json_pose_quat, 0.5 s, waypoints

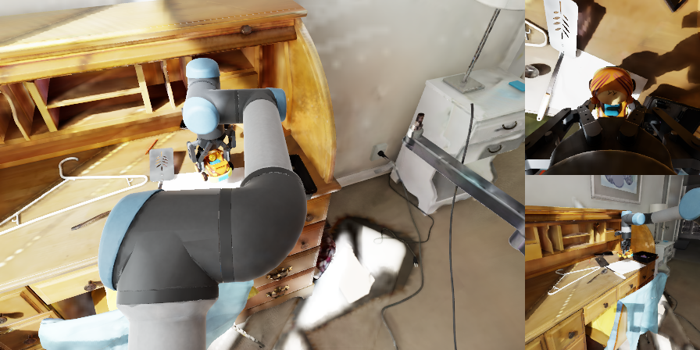R 841 -211 102, -1 0 -100, 10 -99 0, 70. Camera 126 -7 759, 64 -32 -70, -44 -90 1
{"arm": {"position": [0.841, -0.211, 0.102], "rotation": [0.000, -0.999, -0.050, 0.005], "gripper": 0.070}}

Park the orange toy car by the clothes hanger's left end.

{"arm": {"position": [0.842, -0.212, 0.119], "rotation": [-0.003, -0.998, -0.056, 0.000], "gripper": 0.030}}
